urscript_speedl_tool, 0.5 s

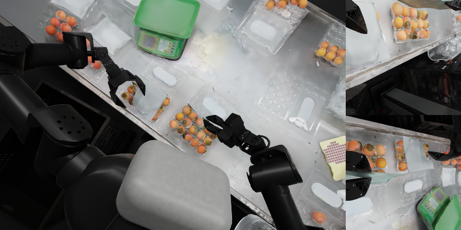R 138 830 142, -52 69 50, 69 0 73, 9. L -167 891 230, 45 63 -64, -82 0 -57, 92. Camera 1002, 0 98 19, 100 0 0

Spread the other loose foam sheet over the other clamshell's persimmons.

speedl(in_tool([-0.015, -0.052, 0.014, 0.00, 0.00, 0.00]), a=5) # right
rq_move(255) # right
speedl(in_tool([0.000, 0.000, 0.000, 0.00, 0.00, 0.00]), a=5) # left
rq_move(0) # left
